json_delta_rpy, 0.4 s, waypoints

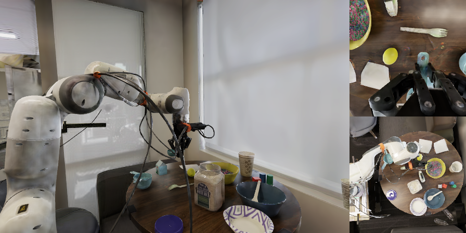R 566 214 146, 0 6 -100, -100 -8 -1, 21. Camera 162 -565 409, 44 90 -7, 90 -44 -2

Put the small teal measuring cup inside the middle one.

{"arm": {"position": {"x": -140.1, "y": -45.7, "z": -13.6}, "rotation": {"roll": -16.5, "pitch": -0.8, "yaw": 10.0}, "grip": 0.00}}
